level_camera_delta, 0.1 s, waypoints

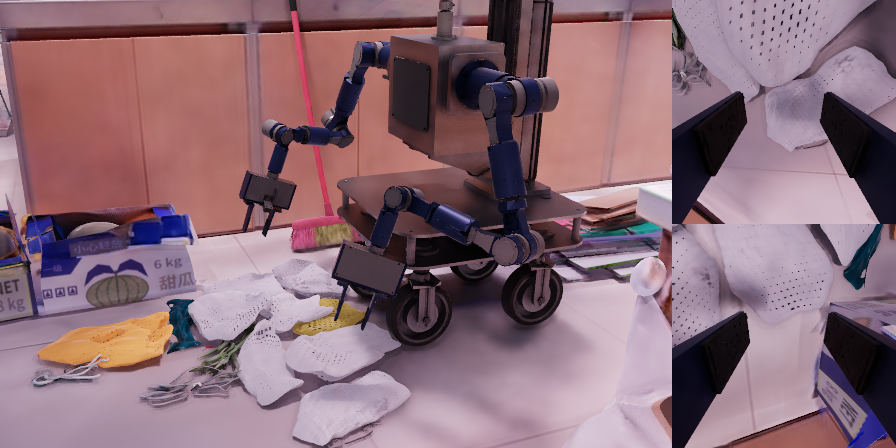R -250 776 2078, -32 94 -11, -87 -34 -36, 59. L 34 781 1495, -33 94 -12, 94 32 -7, 58. Camera 960, 0 34 94, 100 0 0

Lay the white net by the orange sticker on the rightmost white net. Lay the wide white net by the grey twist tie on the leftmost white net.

R490579475523445469489 L495580559497584460490
